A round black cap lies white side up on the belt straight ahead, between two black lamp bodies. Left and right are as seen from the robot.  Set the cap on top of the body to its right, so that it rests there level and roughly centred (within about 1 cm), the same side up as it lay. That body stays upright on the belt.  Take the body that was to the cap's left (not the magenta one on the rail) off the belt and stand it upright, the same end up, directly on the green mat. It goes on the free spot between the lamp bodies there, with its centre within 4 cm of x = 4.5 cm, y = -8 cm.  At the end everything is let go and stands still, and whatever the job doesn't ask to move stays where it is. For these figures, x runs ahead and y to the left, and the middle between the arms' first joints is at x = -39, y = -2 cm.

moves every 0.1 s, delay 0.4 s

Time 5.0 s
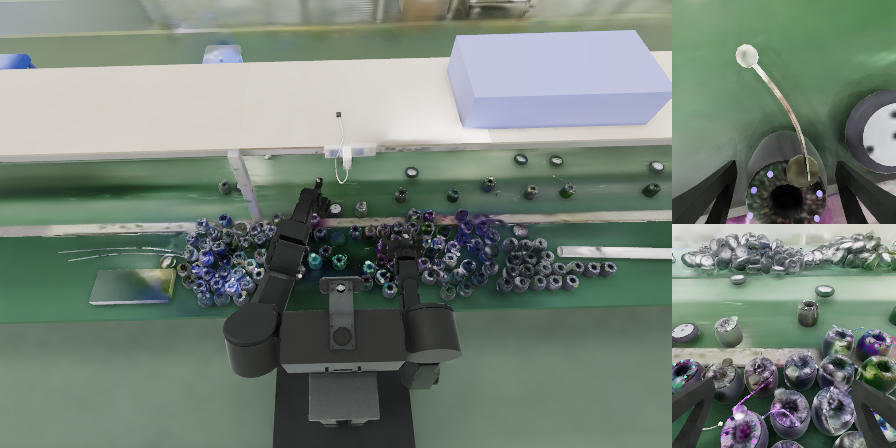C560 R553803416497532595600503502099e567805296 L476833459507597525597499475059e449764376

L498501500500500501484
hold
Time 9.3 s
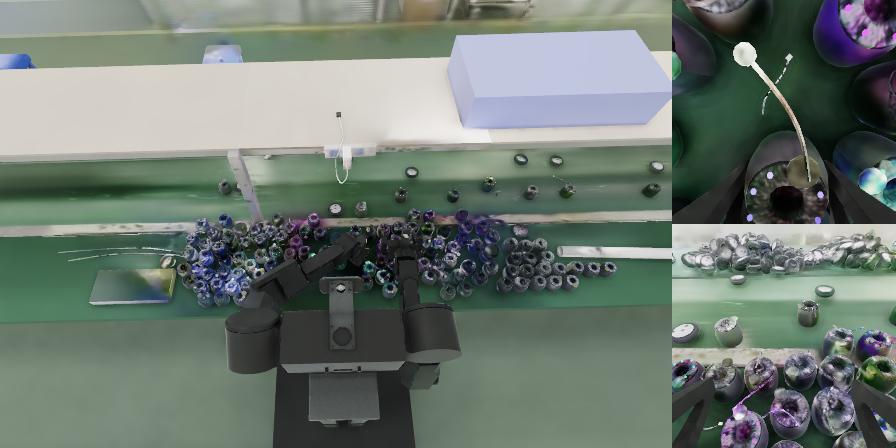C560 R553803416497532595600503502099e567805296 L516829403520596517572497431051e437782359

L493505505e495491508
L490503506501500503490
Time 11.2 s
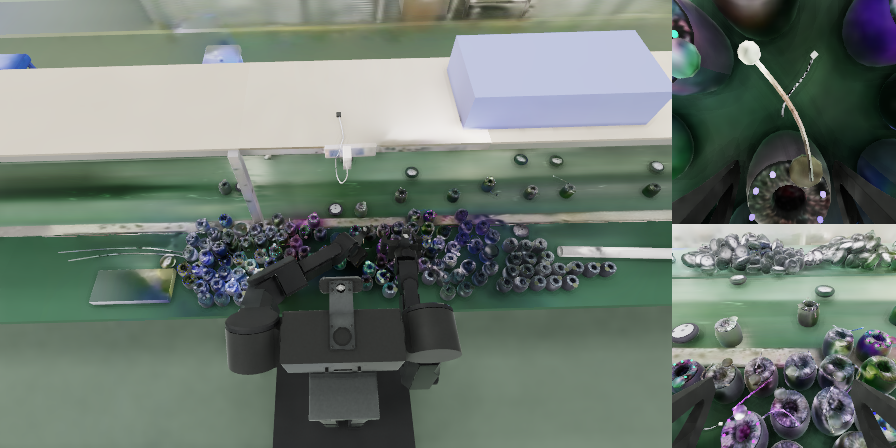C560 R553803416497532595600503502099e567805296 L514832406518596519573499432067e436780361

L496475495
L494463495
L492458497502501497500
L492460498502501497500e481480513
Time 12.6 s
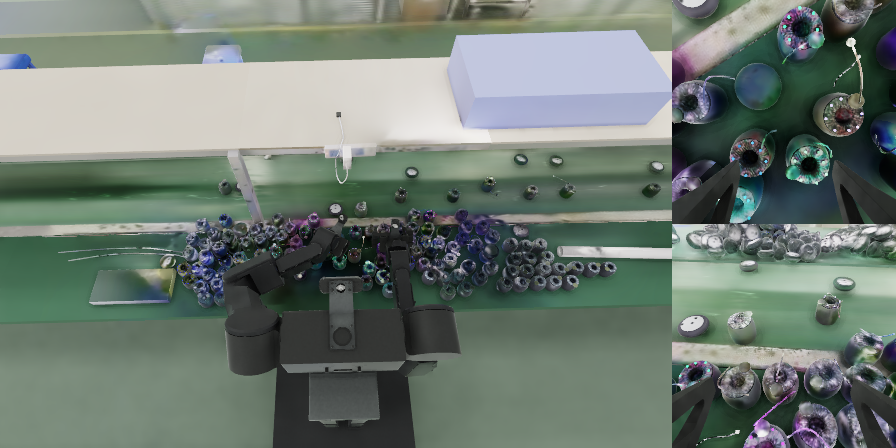C560 R542804424492543590600501508099e563805308 L492812405516594531587501451067e415772361

R465508521492493497500 L472502498503490497500e480498487
R469510521491495498500 L473499500504490498500
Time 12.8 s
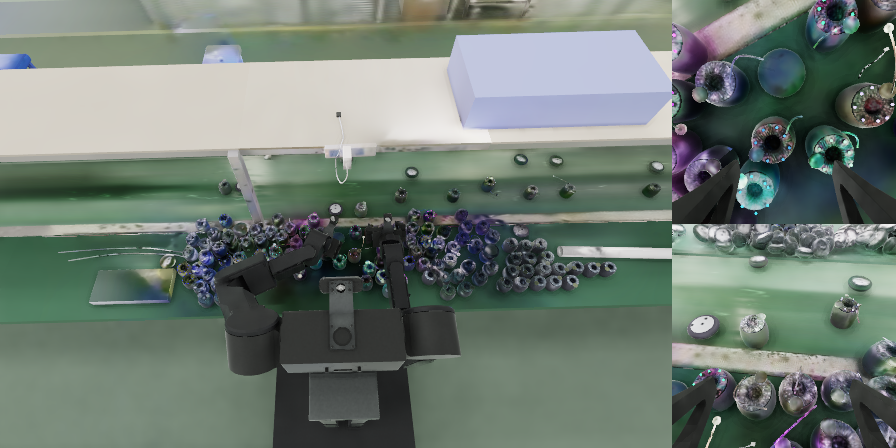C560 R537805428490548587599500511094e561805315 L487810408515592537590502457067e411771359

R465510521491495499500 L478501498503492498500
R464511521491494498500 L483503496502494497500
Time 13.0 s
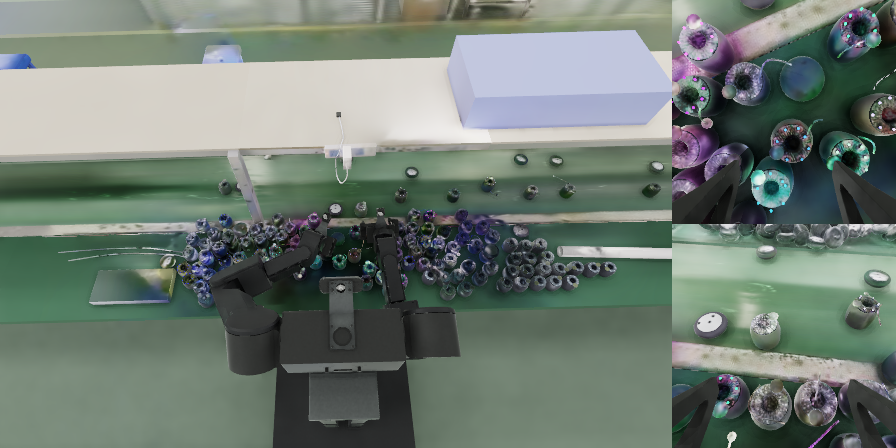C560 R530805433488553584599499515094e560804321 L481810408514590541594501466067e407770357

R466512520491494497500e494485537 L483502497502493497500
R468514521491495497494e496483537 L490501497501496498500
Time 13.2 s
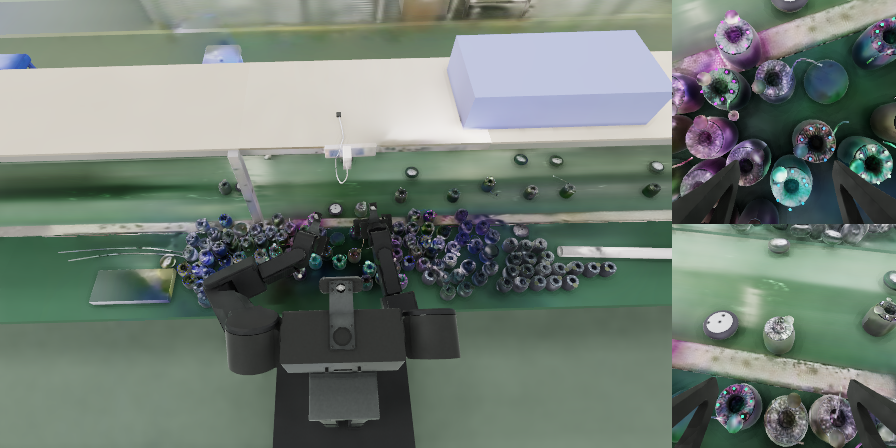C560 R525807437486558580598499518094e558802328 L474809410511589545596501473067e404770354

R468515521491494497494 L499502495
R472517520490495498500 L503501495
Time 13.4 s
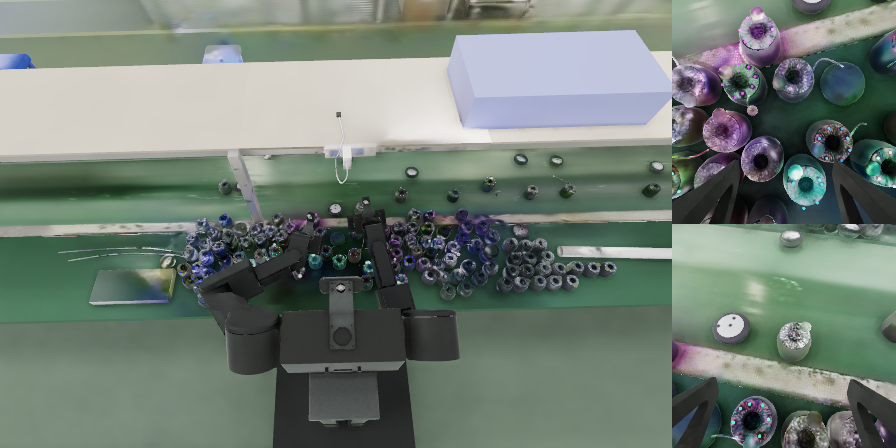C560 R520808440485561578598499520094e556800333 L472809410511588547597501476067e402770353

R469519517490494499500 L503501495
R472519514491495498500 L503502495
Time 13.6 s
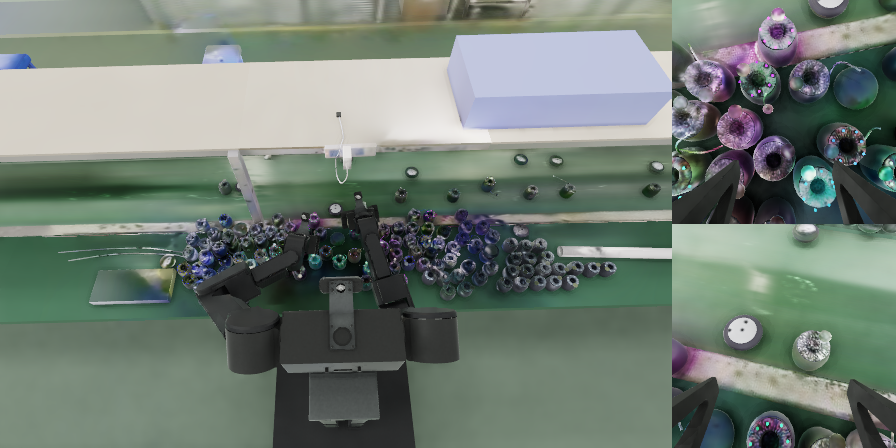C560 R514809444483565574597498523093e554797340 L468809410509587548598500481067e400770351

R480519511493497498500e496481526 L502502496
R484517508494497499500e500483522 L502502497e499497502
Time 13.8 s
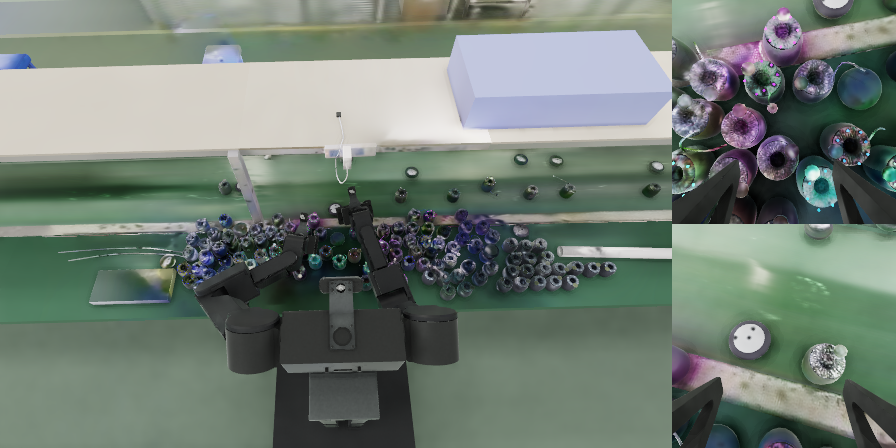C560 R509811450483571569596498527088e552793349 L468809410509587549598500482067e400770350

R491513506496496496500 L501500498e499496504
R497513505496498498500 L501500498
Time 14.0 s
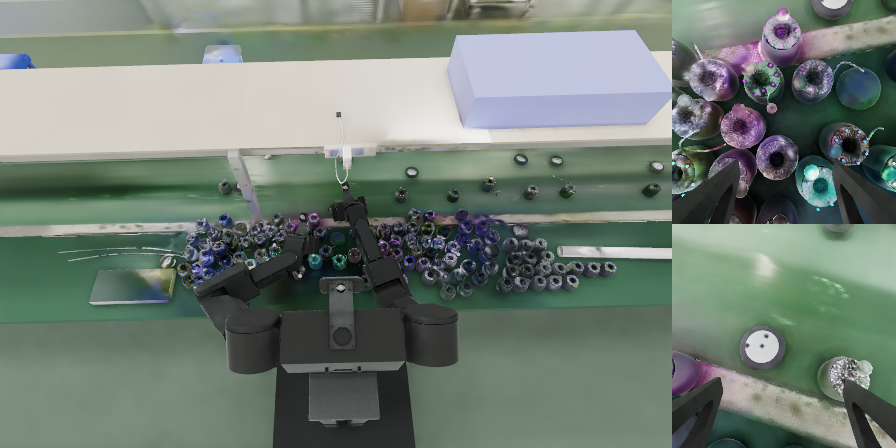C560 R503814454481574564595498530088e549789354 L468809410510587549598500482067e400771350

R496513503496499499500 L500497502
R497513502496499499500 L500497503
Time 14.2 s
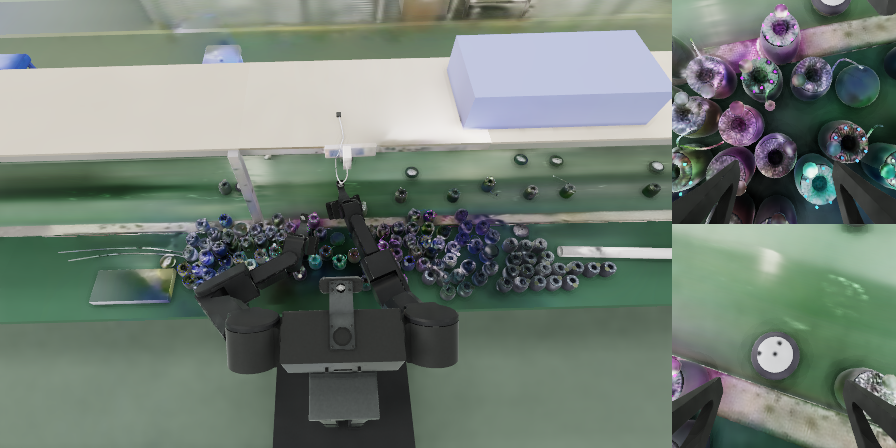C560 R499815455479576562595500532088e548787357 L468810409510587549598499482067e400771350

R494510502497499500500e502491510 L500498502
R493508502498498501500e502490510
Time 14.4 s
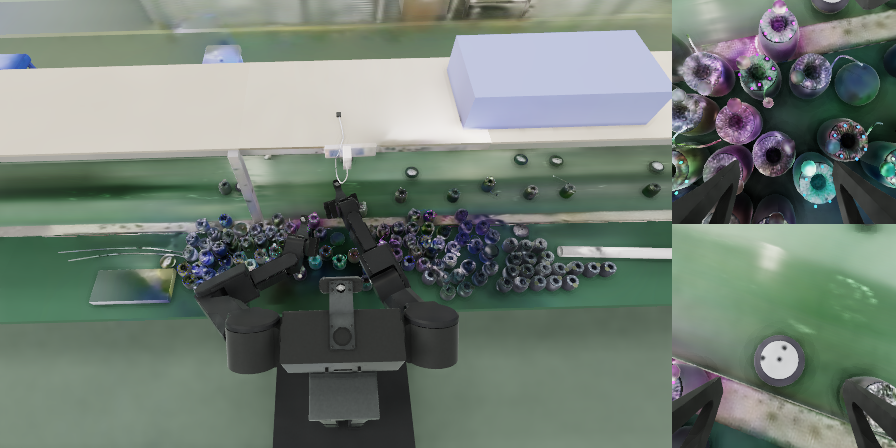C560 R498817457480578560594499534088e548784361 L468810408510587548598499481067e399771350

R497508503498497497500
R501510502497499498500
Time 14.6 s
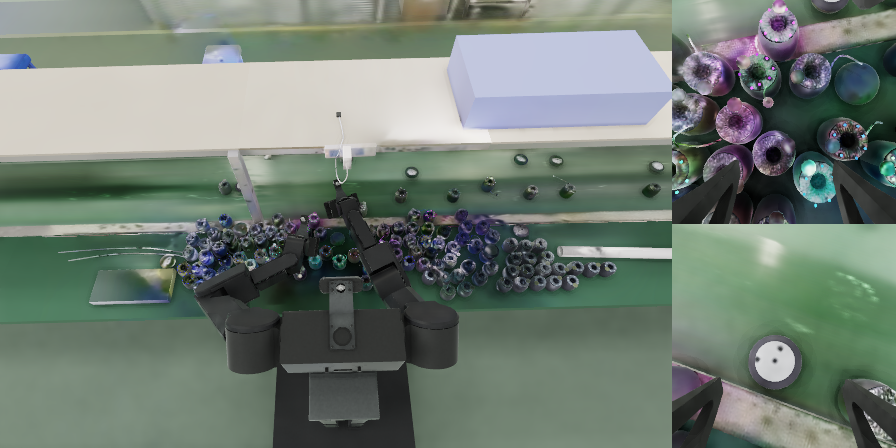C560 R499820458481579558594498533088e548782363 L468810409510587549598499481067e399770350

R500508500
R499506498
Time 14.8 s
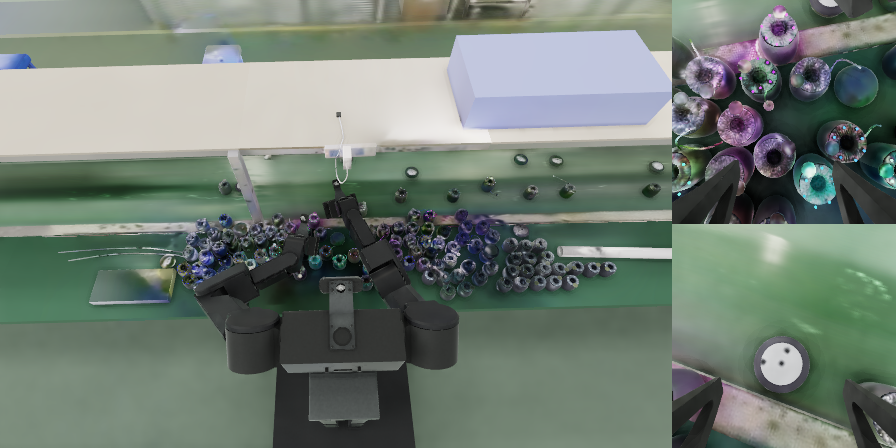C560 R496820458478579557594500535088e548781364 L468810409510587549598499481067e399770350

R499504498
R498503498
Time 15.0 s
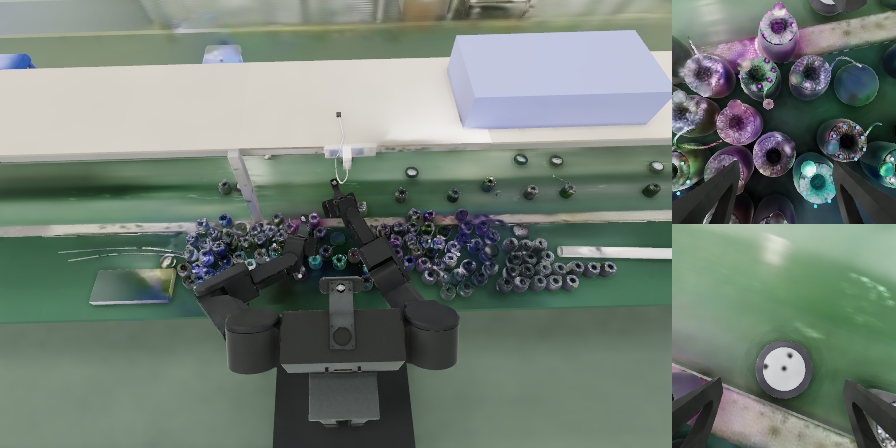C560 R497821459480581556594499535088e548779366 L468810409510587549598499481067e399770350

R498503498
R498503498
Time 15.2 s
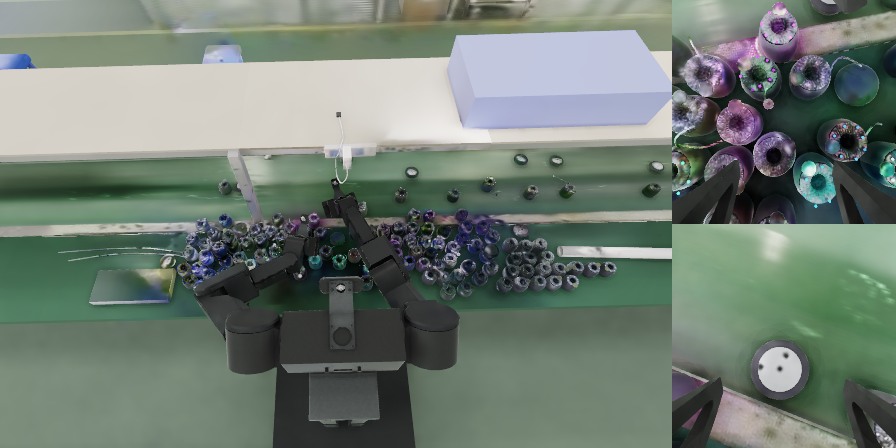C560 R497822459480581555594499535088e548779366 L468810409510587549598499481067e399770350

R500502498
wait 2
R499501499
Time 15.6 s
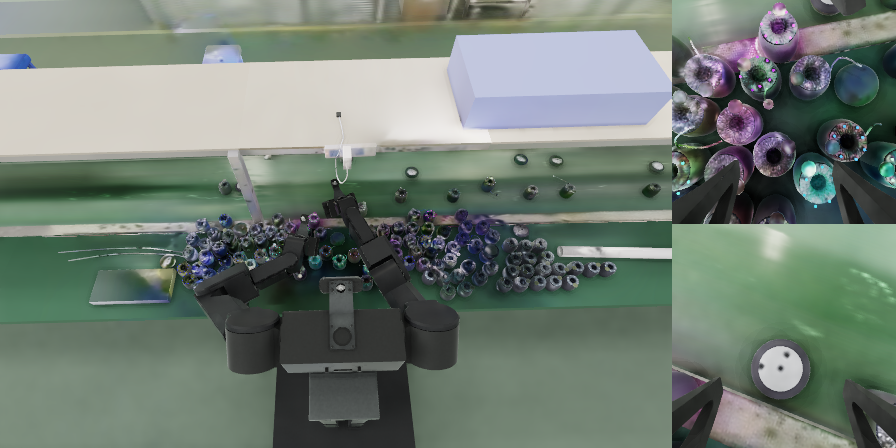C560 R497822459480581555593499536088e548779366 L468810409510587549598499481067e399770350

R498510502
R497518504
R499517502
R496513502
R495511505
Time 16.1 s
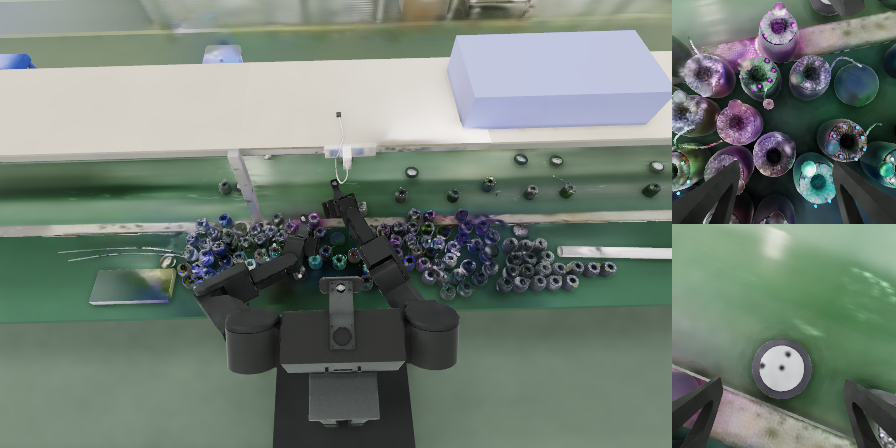C560 R496823459479581555593499536088e547779366 L468810409510587549598499481067e399770350

R496512504
R497512502
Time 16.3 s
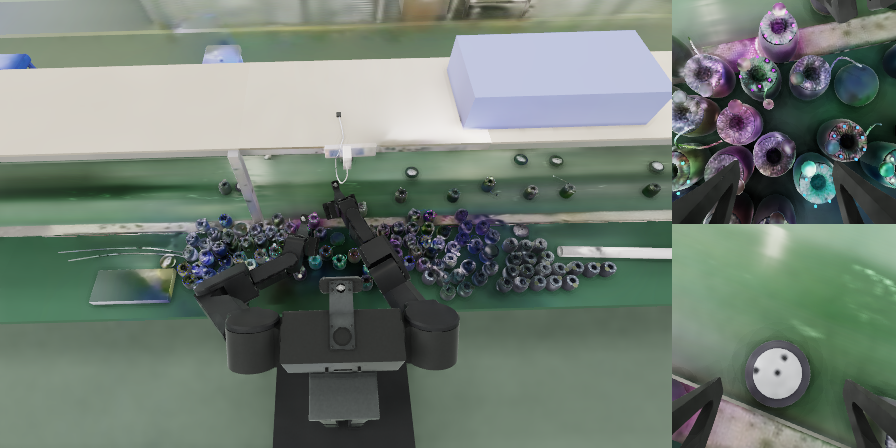C560 R497828460480581555593499536088e547778367 L468810409510587549598499481067e399770350

R498509501
R498506502
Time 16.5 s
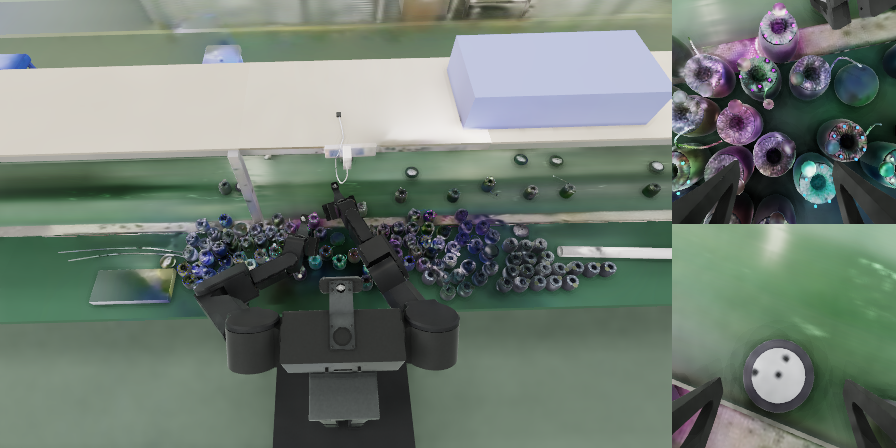C560 R497829461480581555593499536088e546777368 L468810409510587549598499481067e399770350

R497505503e498490508
R496505503e497488509
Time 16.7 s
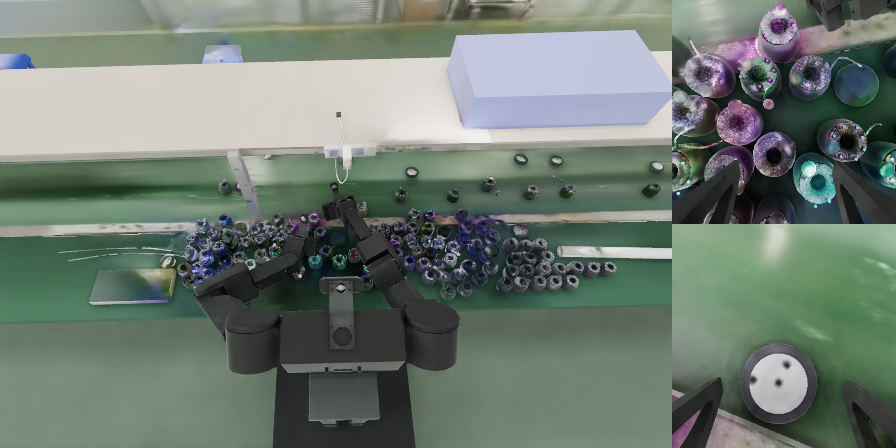C560 R496832461480581555593499536088e545775369 L468810409510587549598499481067e399770350

R499505502
R500504501
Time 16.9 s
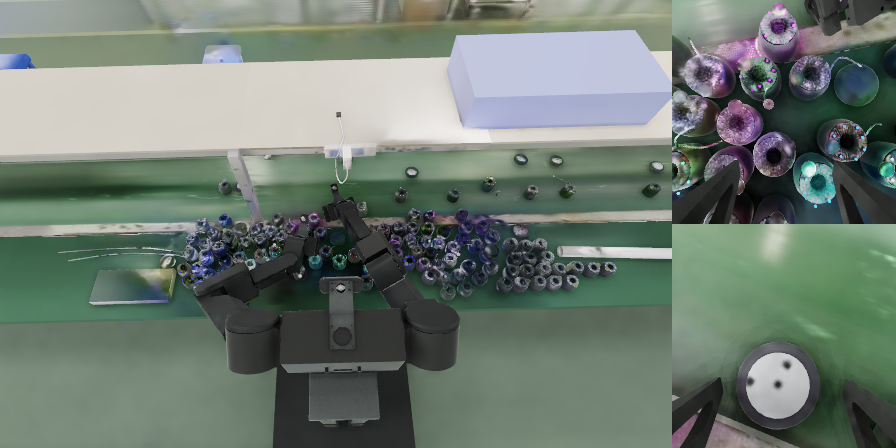C560 R496833462480581555593499536088e544774370 L468810409510587549598499481067e399770350

R498503501
R497500501500501501460
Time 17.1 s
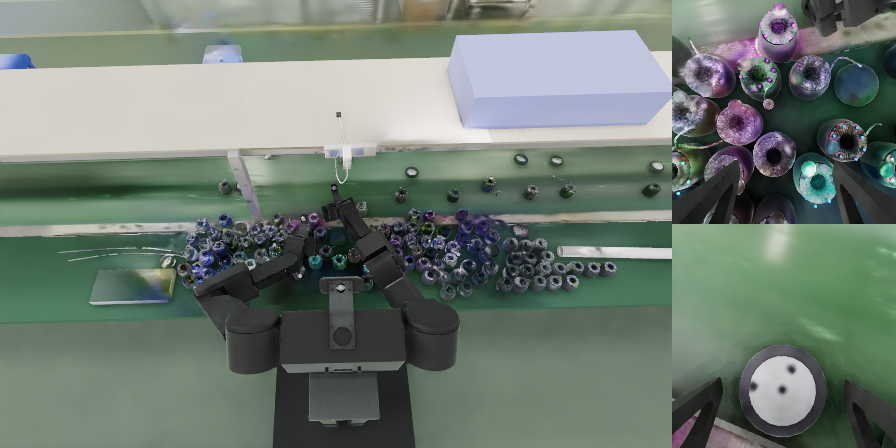C560 R495834462478581555593500537088e543772372 L468810409510587549598499481067e399770350

R497499501500501501460
R497499500500500501474
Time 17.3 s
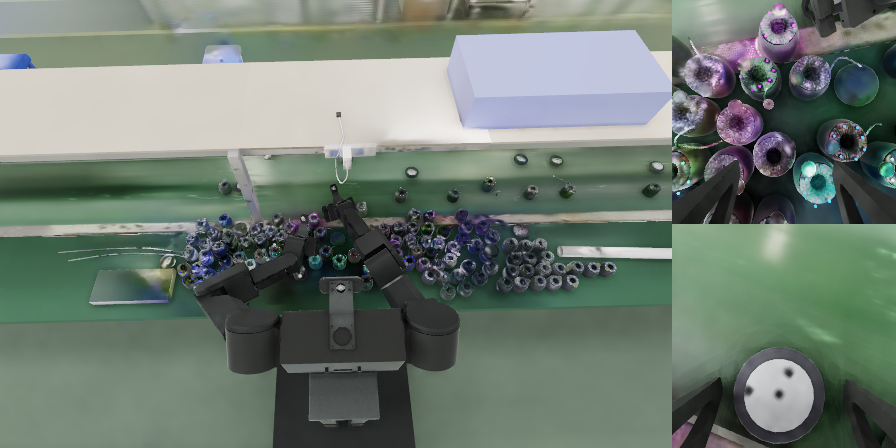C560 R496836462480581555593499536088e543771373 L468810409510587549598499481067e399770350

R497499500500500500489
R498499500500500500489
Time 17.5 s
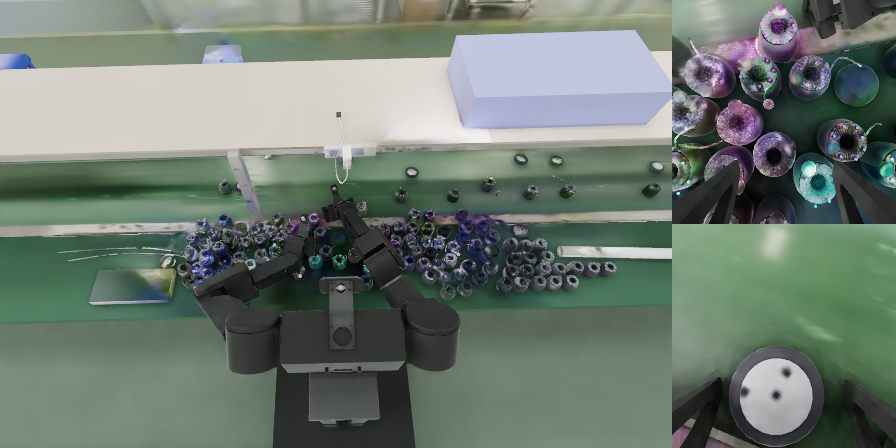C560 R496836462480581555593499536081e543770373 L468810409510587549598499481067e399770350

R497499500500500500489
R497499500
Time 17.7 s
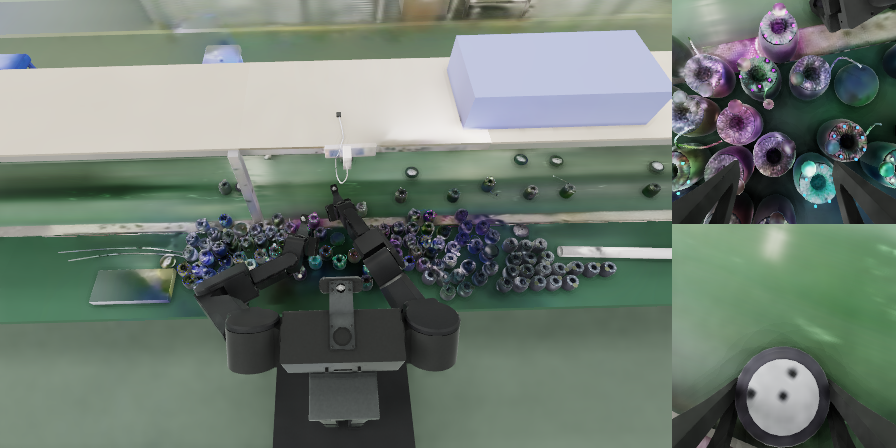C560 R496836463479581555593499536059e543770373 L468810409510587549598499481067e399770350

hold
hold
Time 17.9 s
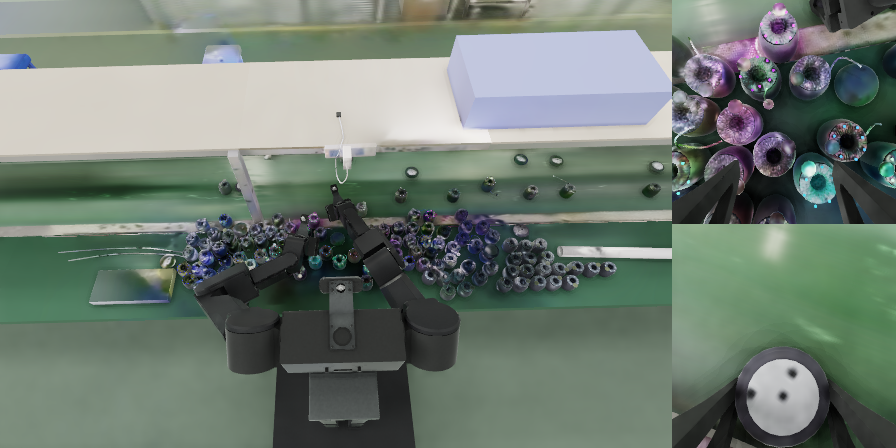C560 R496836463479581555593500536059e542770373 L468810409510587549598499481067e399770350

hold
hold
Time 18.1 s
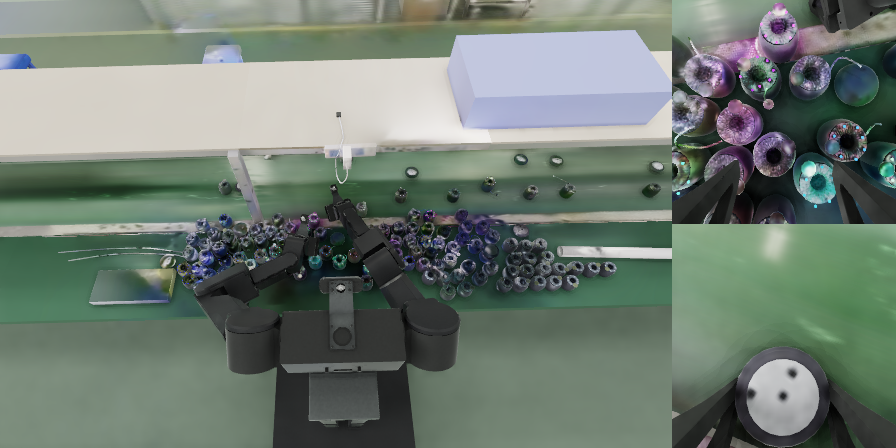C560 R495836462479581555593500536059e542770373 L468810409510587549598499481067e399770350

hold
R502489501
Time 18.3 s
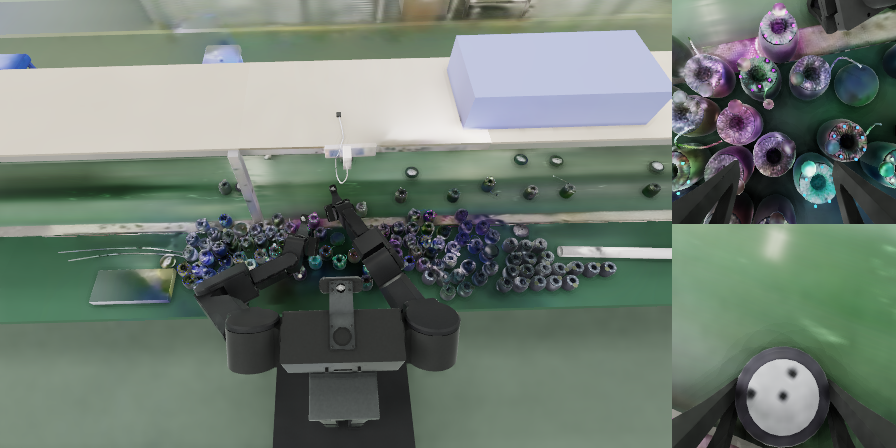C560 R495836462479581555593500536059e542770373 L468810409510587549598499481067e399770350

R502478500
R505464500503501501490
R516461497503503501490
R528471492503504501490
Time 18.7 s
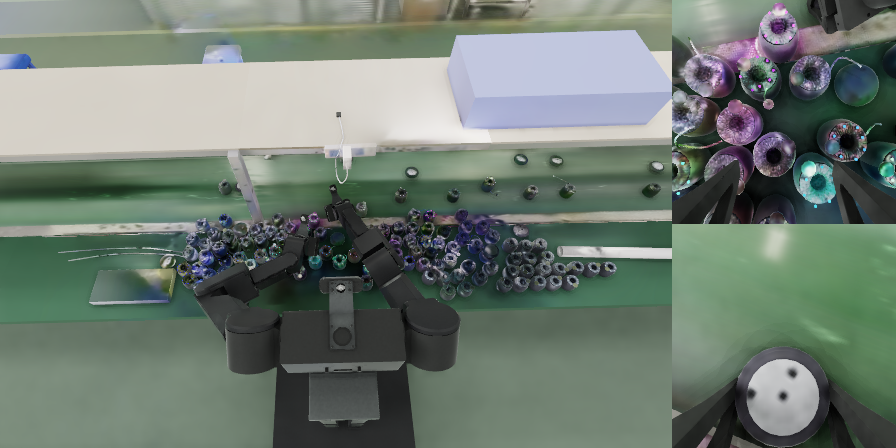C560 R495836462480582554593500536059e542770373 L468810409510587549598499481067e399770350

R532478490503505500490
R529486490502504500490
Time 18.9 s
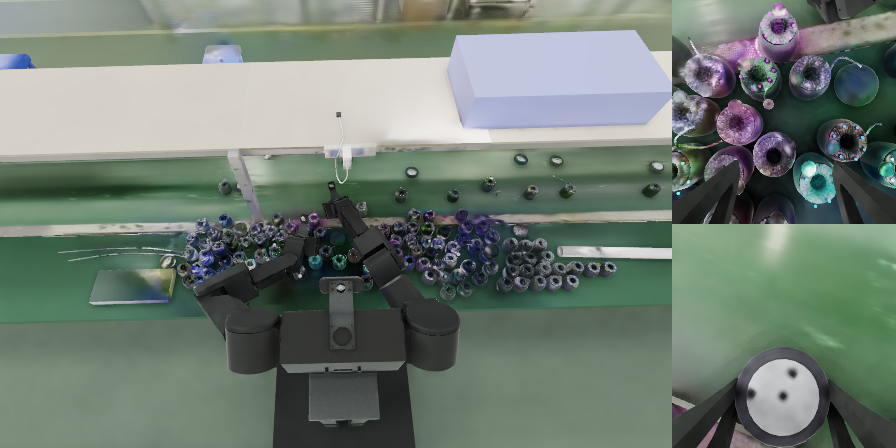C560 R494827462480582554594500535059e544772371 L468810409510587549598499481067e399770350

R526494490502503501490e525511487
R525498491502503501490e523509489
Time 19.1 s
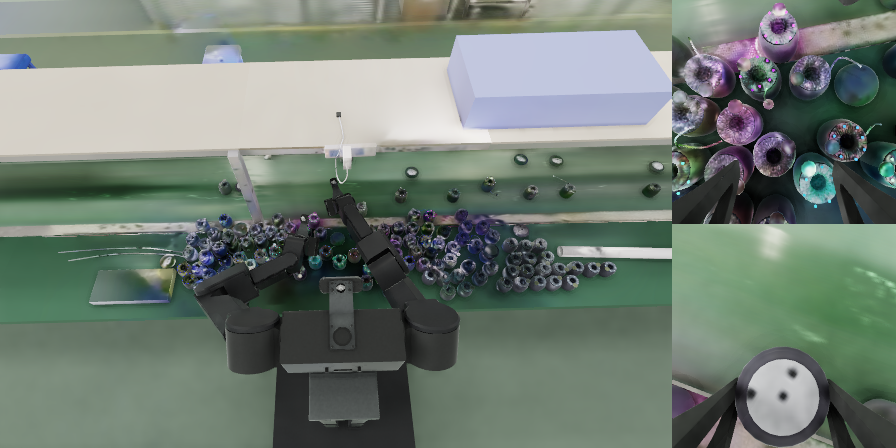C560 R497823461481582554594500533059e547775370 L468810409510587549598499481067e399770350

R524503490501502499490
R518506489
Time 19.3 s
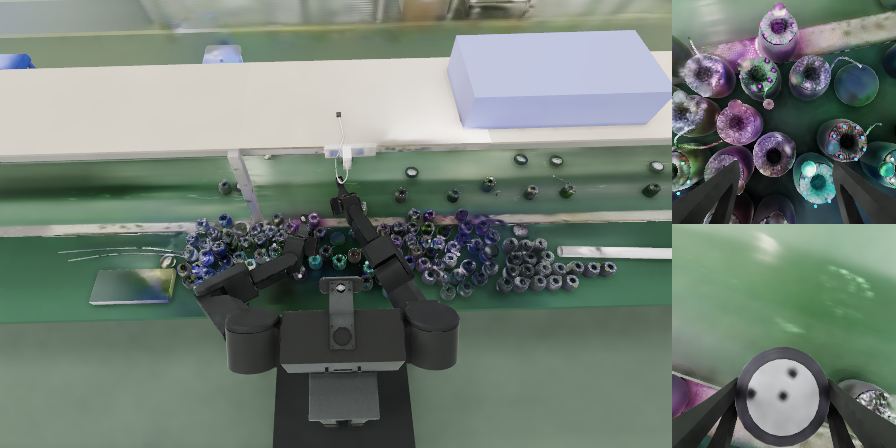C560 R504819459483582555595499530059e553779366 L468810409510587549598499481067e399770350

R511504491500501500490
R511503494
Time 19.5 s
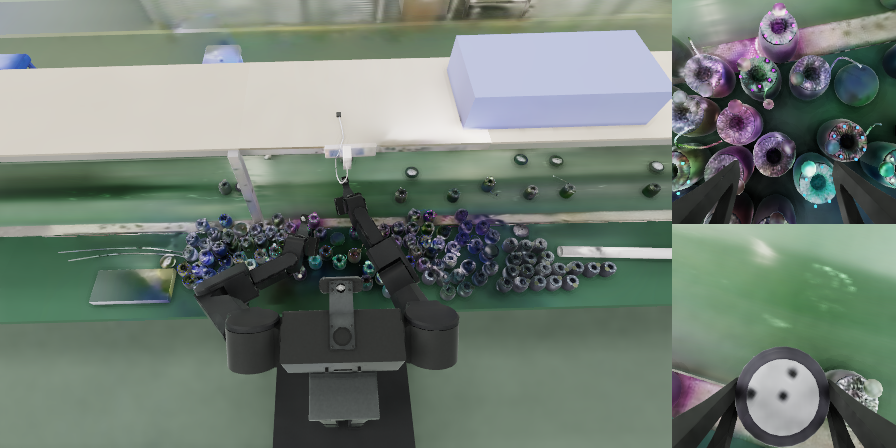C560 R508817458484580557596500527059e557780364 L468810409510587549598499481067e399770350

R512503494
R512504493500501499490
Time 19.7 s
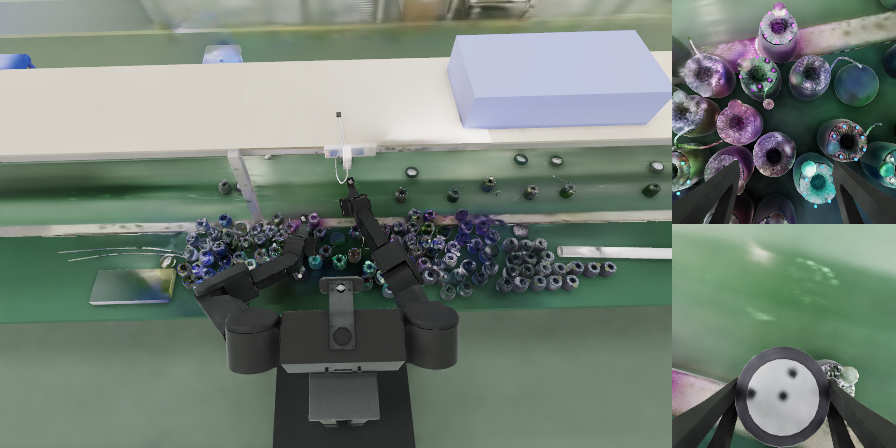C560 R512818457485581557597500526059e560781363 L468810409510587549598499481067e399770350

R513505494
R511504494500502500490
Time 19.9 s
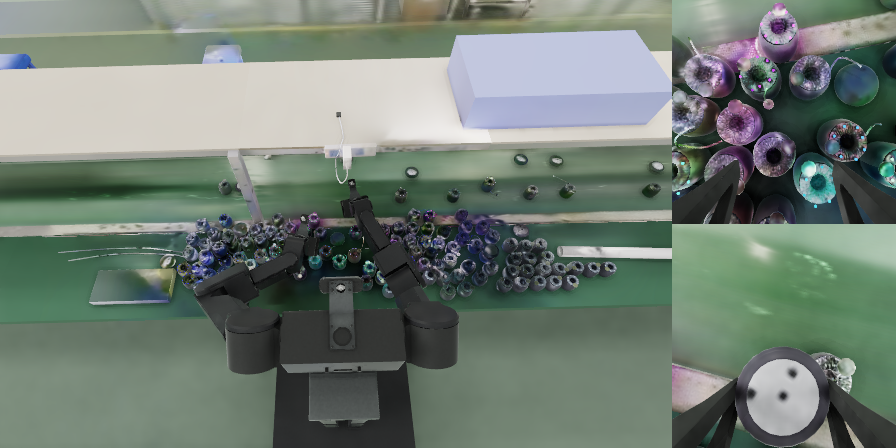C560 R513818456485580558597500525059e561782362 L468810409510587549598499481067e399770350

R512504494
R510504495
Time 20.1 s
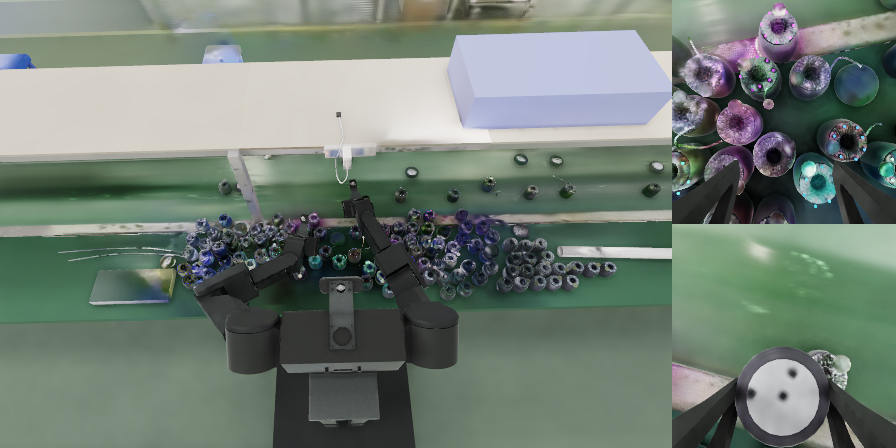C560 R514818455486580558597499525059e562783361 L468810409510587549598499481067e399770350

R509503497
R507502498
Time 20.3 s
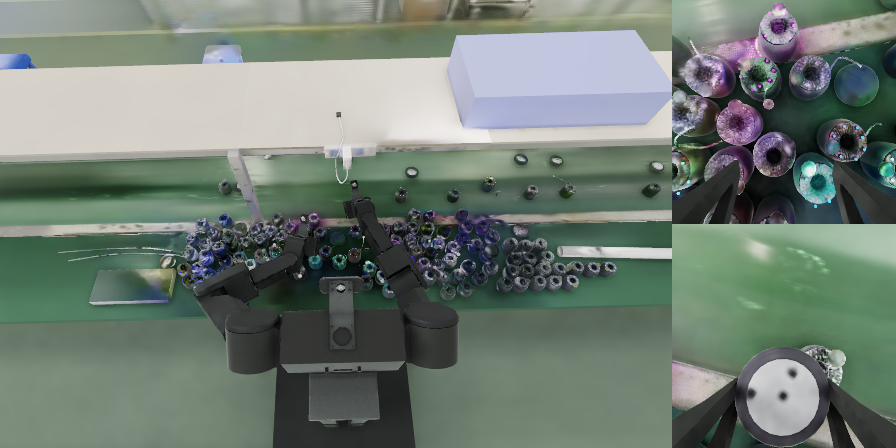C560 R515819455486580558597499524059e563783360 L468810409510587549598499481067e399770350

R505502498
R505502498
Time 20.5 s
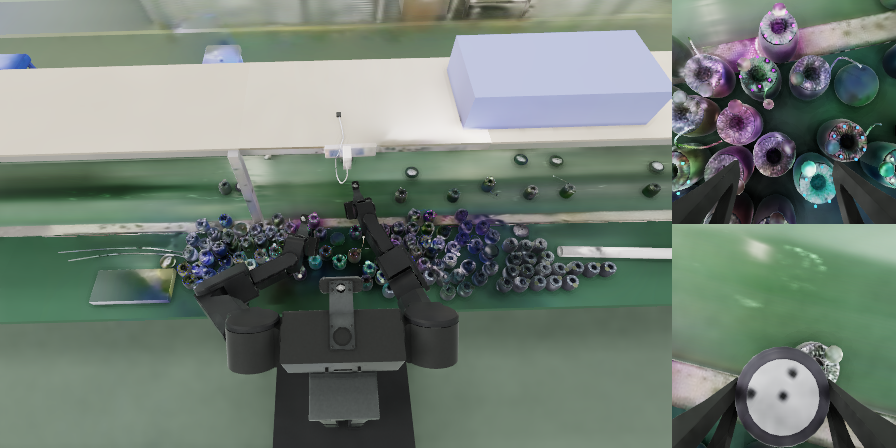C560 R516819454486580558597499524059e563784360 L468810409510587549598499481067e399770350

R505502498
R505502498
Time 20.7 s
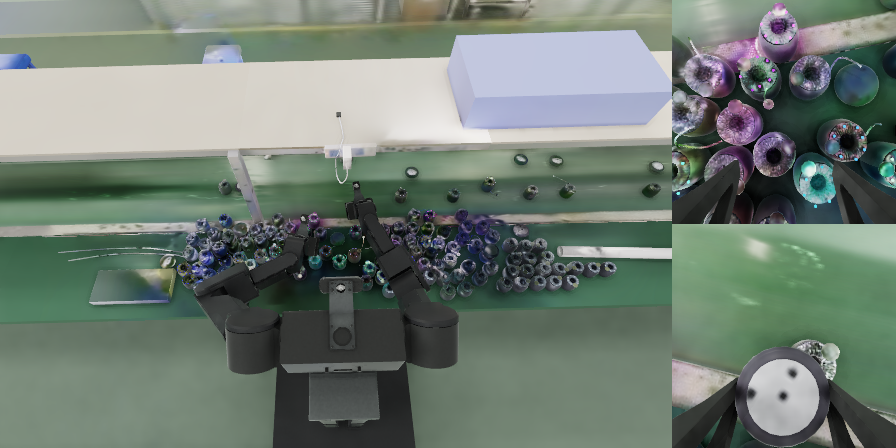C560 R516819454486580558597499523059e563784359 L468810409510587549598499481067e399770350

R504502498
hold
hold
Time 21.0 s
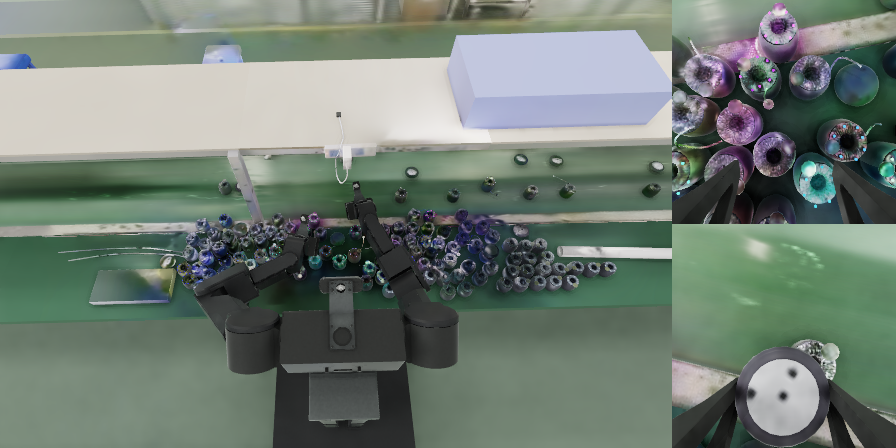C560 R517819454486580558597500523059e564784359 L468810409510587549598499481067e399770350

hold
hold
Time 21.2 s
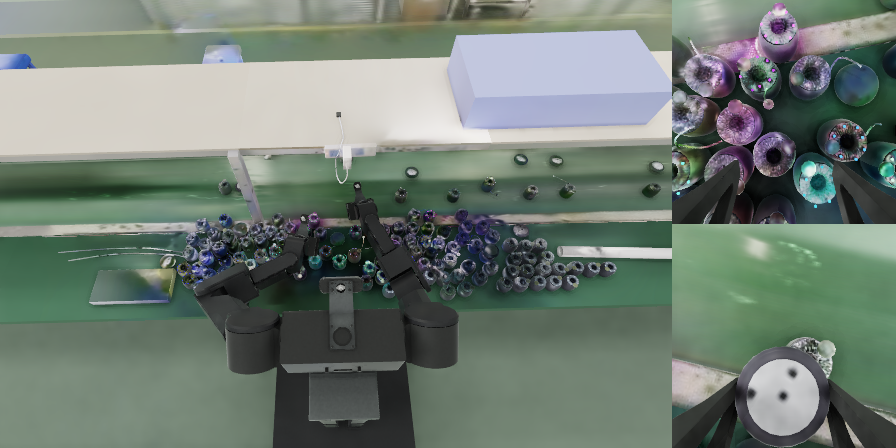C560 R518820453487580558597499523059e564784359 L468810409510587549598499481067e399770350

R503501505
R505501509
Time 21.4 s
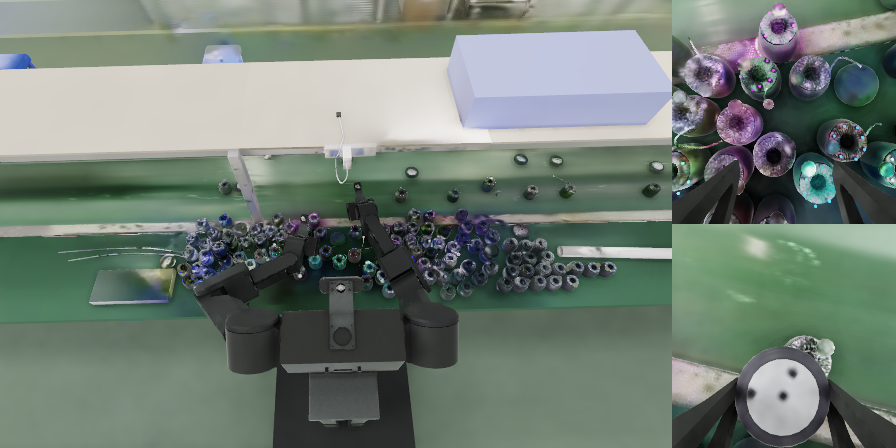C560 R518820453487580558597499523059e564784359 L468810409510587549598499481067e399770350

R508501513
R509501516
R508497515
R507500511
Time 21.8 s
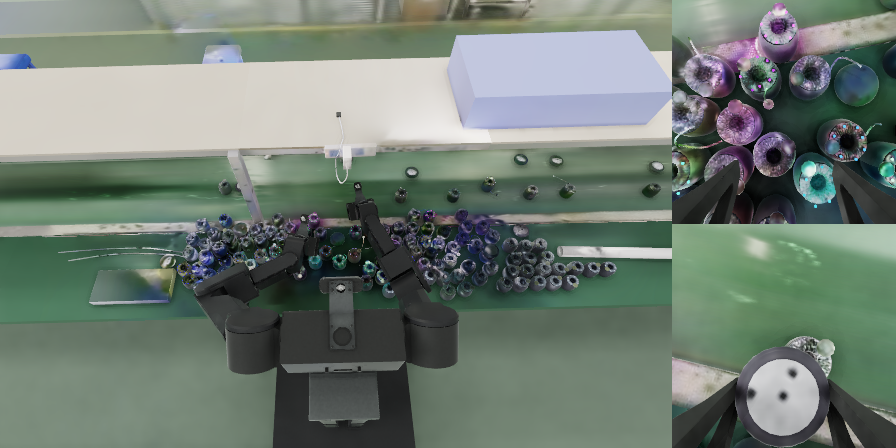C560 R518820453486580558597500523059e564784359 L468810409510587549598499481067e399770350

R505503509
R505503508
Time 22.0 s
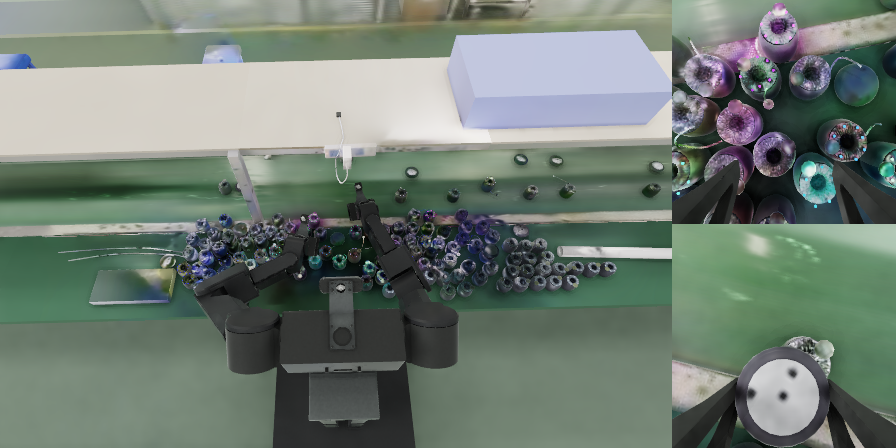C560 R519821456486581558597500524059e564783360 L468810409510587549598499481067e399770350

R503501507
R501501506
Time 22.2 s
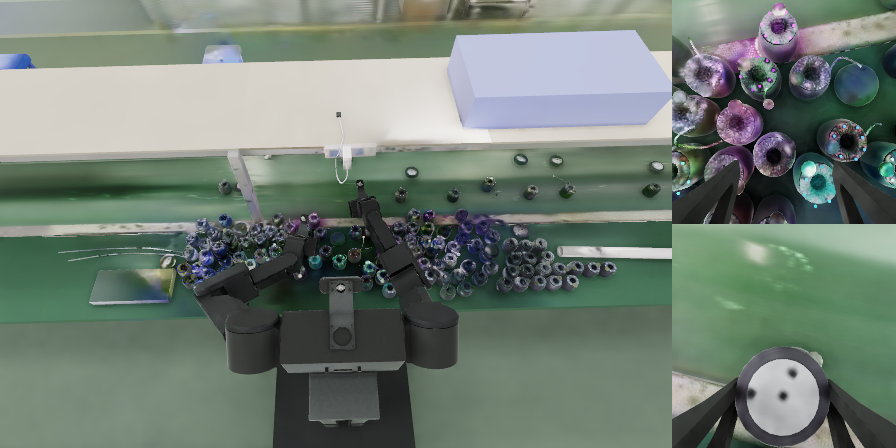C560 R520821458486580558597500523059e564782361 L468810409510587549598499481067e399770350

R500503504
R499504503
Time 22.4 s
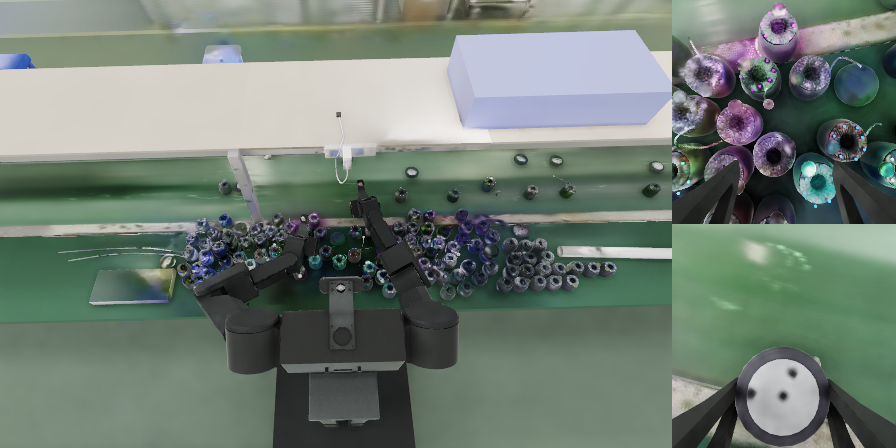C560 R521823458487581557597499523059e564781362 L468810409510587549598499481067e399770350

R498504501
R498504501
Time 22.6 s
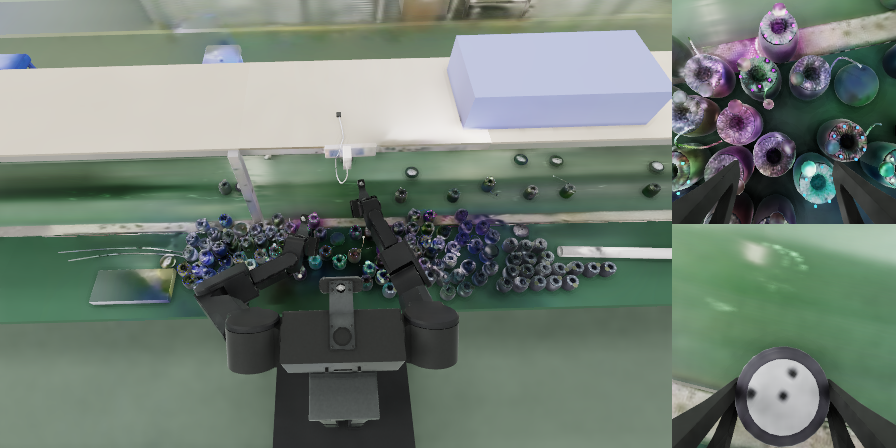C560 R522823459487581558597499523059e564781362 L468810409510587549598499481067e399770350

R499504500
R499504500
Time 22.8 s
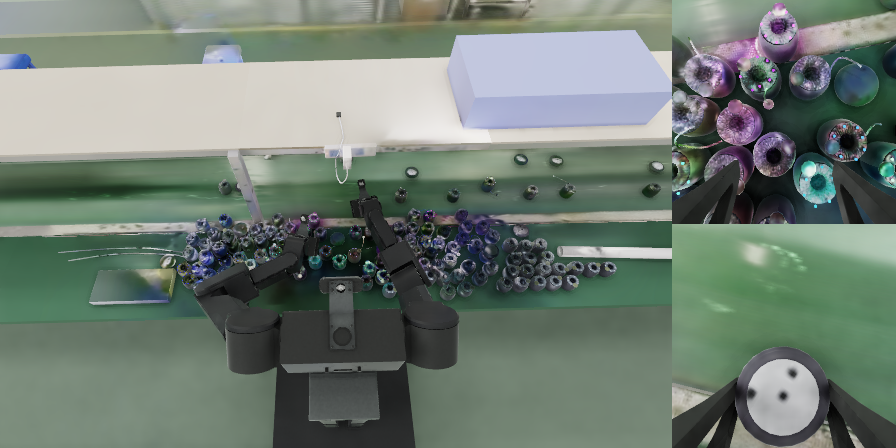C560 R522823460487580559597499523059e564781362 L468810409510587549598499481067e399770350

R498504500
R498503500
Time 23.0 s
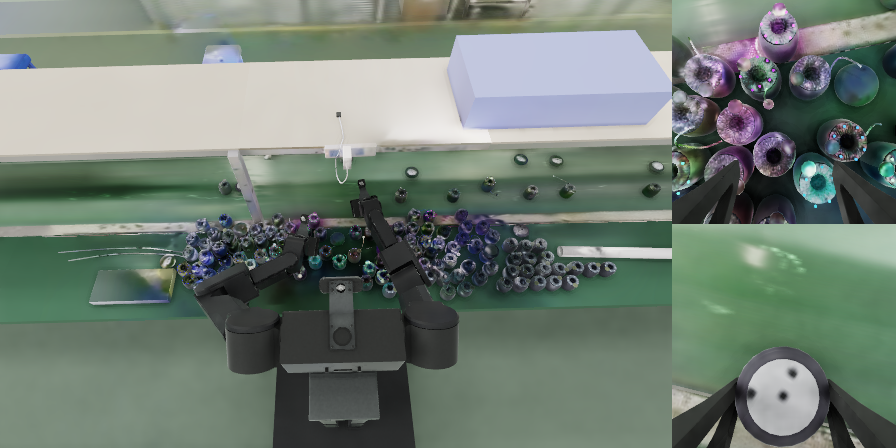C560 R522823460487580559597499523059e564781363 L468810409510587549598499481067e399770350

R500504499
R500502500
hold
